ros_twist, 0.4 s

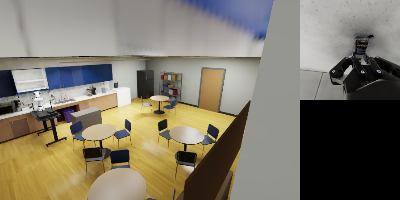R 586 -83 14, 41 33 -85, -63 78 1, 32. Camera -5856 957 1906, 64 -71 -30, -74 -67 0

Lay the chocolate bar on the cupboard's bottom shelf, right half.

twist: {linear: {x: -0.001, y: -0.002, z: 0.008}, angular: {x: 0.00, y: 0.00, z: 0.00}}
gripper: {position: 0.000}
